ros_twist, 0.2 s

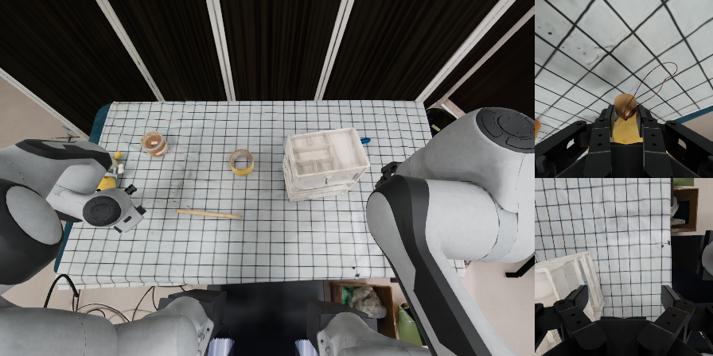R 332 -245 319, 0 -1 -100, -100 -2 0, 85. L 355 530 68, 30 45 -84, -78 62 6, 26. Camera 160 10 874, 36 3 -93, 9 -100 0

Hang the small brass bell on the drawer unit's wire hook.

right_twist: {linear: {x: 0.000, y: 0.000, z: 0.000}, angular: {x: 0.00, y: 0.00, z: 0.00}}
right_gripper: {position: 0.085}
left_twist: {linear: {x: 0.047, y: -0.110, z: 0.050}, angular: {x: 0.14, y: 0.11, z: -0.49}}
left_gripper: {position: 0.000}
